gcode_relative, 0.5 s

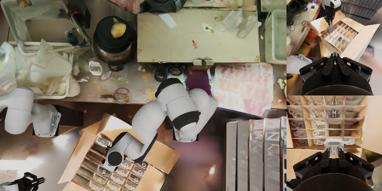R -219 -24 98, 1 10 -99, 45 89 10, 26. L -360 335 301, 13 -50 -85, -97 -26 0, 1. Camera -89 -187 1456, 17 1 -99, 4 -100 0

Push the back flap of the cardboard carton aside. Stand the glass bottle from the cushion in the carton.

T1 G91 G1 X-0.2 Y2.2 Z-23.0 A-0.1 B0.3 C0.1 S0.2
T2 G91 G1 X0.0 Y0.0 Z0.0 A0.0 B0.0 C0.0 S0.2
